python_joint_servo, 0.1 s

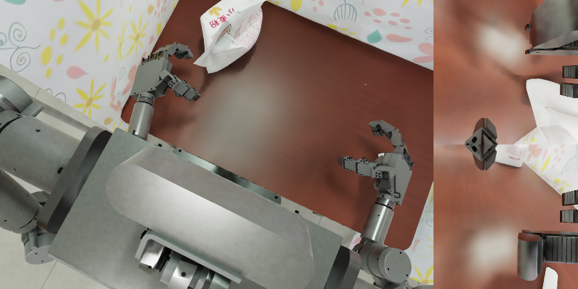R joints -132 62 -135 142 88 53 118, 347 -305 112, 17 76 -63, -79 49 37, 123, tips -60 -29 152, -105 -172 146, -78 -189 143, -6 -90 63. L joints 114 105 -50 -96 104 55 -119, 322 228 112, 19 -71 -68, 67 60 -44, 124, tips -61 49 146, -93 189 127, -70 214 122, -11 105 33. Camera 64 3 932, 15 7 -99, 44 -90 0
right.servo_j([-2.312, 1.085, -2.354, 2.471, 1.537, 0.919, 2.056])
right.gripper.move(0.123)
right.move_thumb(-0.060, -0.029, 0.152)
right.move_index(-0.105, -0.172, 0.146)
right.move_middle(-0.078, -0.189, 0.143)
right.move_ring(-0.006, -0.090, 0.063)
left.servo_j([1.993, 1.836, -0.870, -1.667, 1.813, 0.961, -2.073])
left.gripper.move(0.124)
left.move_thumb(-0.061, 0.049, 0.146)
left.move_index(-0.093, 0.189, 0.127)
left.move_middle(-0.070, 0.214, 0.122)
left.move_ring(-0.011, 0.105, 0.033)

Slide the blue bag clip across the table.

right.servo_j([-2.354, 1.071, -2.328, 2.466, 1.485, 0.916, 2.095])
right.move_thumb(-0.061, -0.029, 0.152)
right.move_middle(-0.077, -0.188, 0.143)
right.move_ring(-0.006, -0.090, 0.064)
left.move_thumb(-0.061, 0.050, 0.146)
left.move_ring(-0.011, 0.105, 0.032)
